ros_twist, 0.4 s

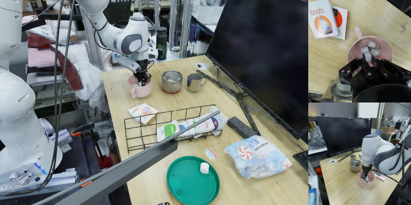R 507 264 55, 0 0 -100, -30 95 0, 24. Camera 202 -527 667, 33 68 -66, 90 -43 0

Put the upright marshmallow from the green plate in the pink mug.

twist: {linear: {x: 0.000, y: -0.001, z: 0.001}, angular: {x: 0.00, y: 0.00, z: 0.00}}
gripper: {position: 0.037}
